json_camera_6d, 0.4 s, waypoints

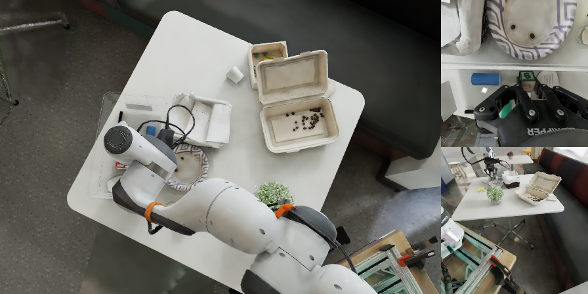R -234 46 1208, 0 19 98, -11 98 -19, 30. Camera 1244, 0 -18 -98
{"arm": {"position": [-0.234, 0.046, 1.208], "rotation": [0.994, 0.110, -0.018, -0.112, 0.976, -0.185], "gripper": 0.030}}

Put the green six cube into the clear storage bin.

{"arm": {"position": [-0.238, 0.044, 1.220], "rotation": [0.994, 0.111, -0.015, -0.111, 0.977, -0.183], "gripper": 0.000}}
